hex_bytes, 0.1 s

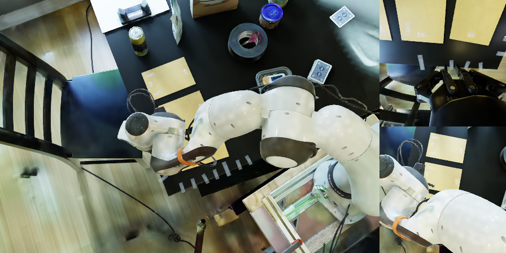R -161 1344 260, 1 100 -1, 47 -1 -88, 30. Camera 1383, -1 97 25, 100 1 0

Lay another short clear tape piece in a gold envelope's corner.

7FF80483B800800800A6F
